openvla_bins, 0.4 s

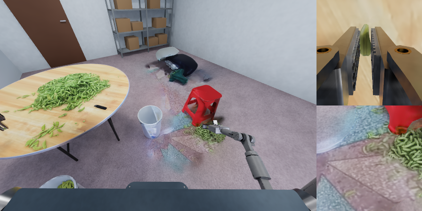R 420 164 907, -3 -1 100, 100 1 3, 81. L -885 124 613, 0 73 69, 61 -55 58, 9. Base. Camera 1371, 1 -72 -70

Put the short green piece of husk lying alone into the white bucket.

128 128 128 128 128 128 255 170 167 81 122 141 128 28 128 128 128
